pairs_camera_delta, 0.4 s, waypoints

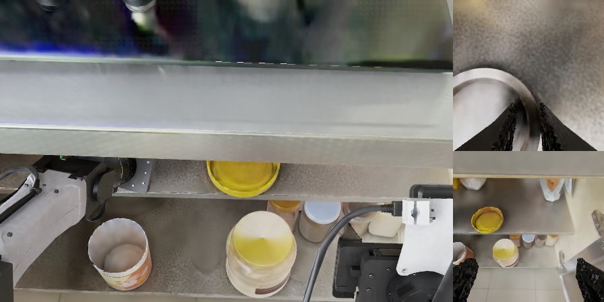R 175 89 587, 3 -43 90, 100 3 -2, 94. L -143 13 910, 19 -9 98, 95 25 -16, 25. Camera 1099, 0 -52 -85

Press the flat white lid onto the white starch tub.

R: position x=+0 y=+0 z=+0 | L: position x=-2 y=+9 z=+4 rotation rx=-2.2 ry=-0.7 rz=+0.1 grip=-10
